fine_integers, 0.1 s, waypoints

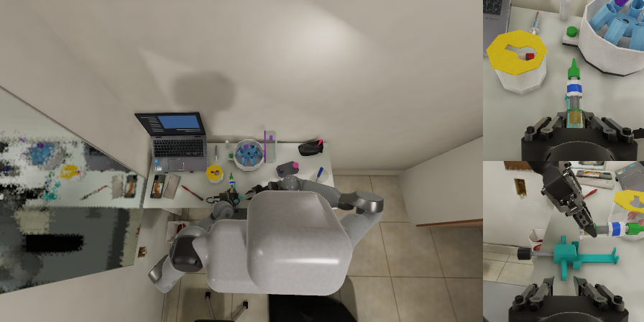R 279 36 42, -11 75 -65, 99 14 0, 32. L 315 125 75, 59 -6 -80, 9 -98 14, 24. Camera 29 41 1296, 36 2 -93, 2 -100 -2
27856,3622,4173,-15677,-18090,-7214,3188,31490,12535,7507,28754,2053,9425,2387

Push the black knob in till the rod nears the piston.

27827,3659,4202,-15680,-18075,-7224,3118,31502,11935,5907,29177,2322,8637,0
